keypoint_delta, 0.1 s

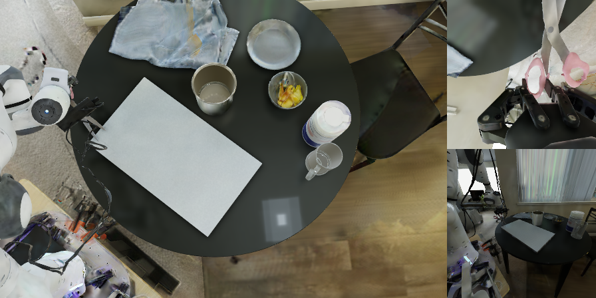R -545 1212 455, -27 82 50, -79 11 -60, 39. Camera 1327, 0 98 19, 100 0 0

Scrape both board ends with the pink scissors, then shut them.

R512505531457503472521495515
